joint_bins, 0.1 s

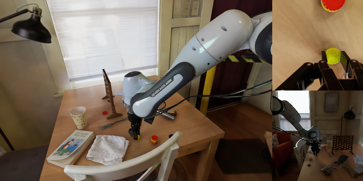R joints 6 47 -4 -90 3 138 -6, 696 34 24, 0 0 -100, -13 99 0, 31. Camera 422 516 584, 42 -78 -47, -89 -45 -6

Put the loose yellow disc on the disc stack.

128 117 128 115 128 131 128 0
